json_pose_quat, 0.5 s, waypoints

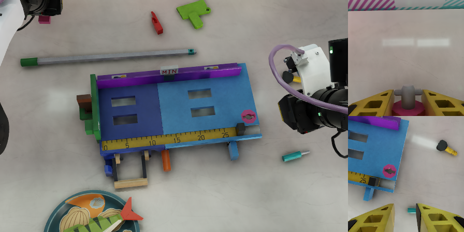R 324 -248 178, 46 17 -87, 34 -94 0, 20. L 643 242 61, 57 0 -82, -2 -100 -1, 26. Camera 3 2 859, 40 -5 -91, -3 -100 4
{"right": {"position": [0.324, -0.248, 0.178], "rotation": [0.046, -0.953, -0.167, -0.249], "gripper": 0.020}, "left": {"position": [0.643, 0.242, 0.061], "rotation": [0.001, -0.954, 0.011, -0.301], "gripper": 0.026}}

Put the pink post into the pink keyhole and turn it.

{"right": {"position": [0.303, -0.077, 0.228], "rotation": [-0.128, -0.875, -0.341, -0.320], "gripper": 0.044}, "left": {"position": [0.519, 0.133, 0.118], "rotation": [-0.226, -0.954, -0.096, -0.174], "gripper": 0.000}}
